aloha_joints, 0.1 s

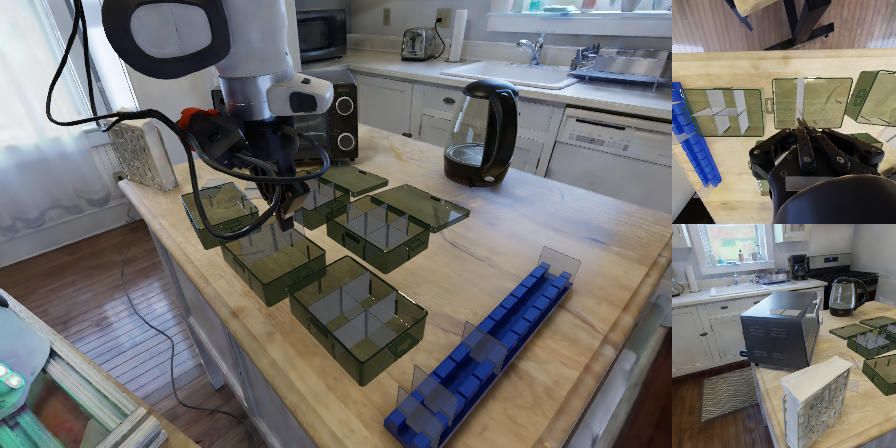R joints -49 -7 13 -152 4 148 -19, 349 -251 100, 5 -2 -100, 33 94 0, 2. Camera 9 -560 384, 71 45 -54, 52 -85 -4
[-0.848, -0.123, 0.225, -2.661, 0.077, 2.580, -0.332, 0.02]

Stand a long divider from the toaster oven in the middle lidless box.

[-0.842, -0.115, 0.209, -2.630, 0.134, 2.540, -0.394, 0.00]
